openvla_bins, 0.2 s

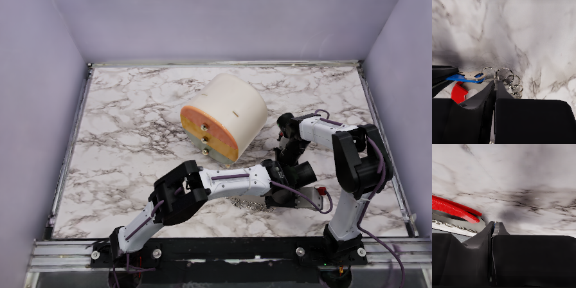R 201 133 1013, -26 67 70, 96 25 12, 3. L 188 182 970, 34 41 85, -14 91 -39, 4. Camera 965, 0 -49 -87

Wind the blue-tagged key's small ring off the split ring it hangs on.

128 128 128 128 128 128 0 128 129 127 128 128 128 5
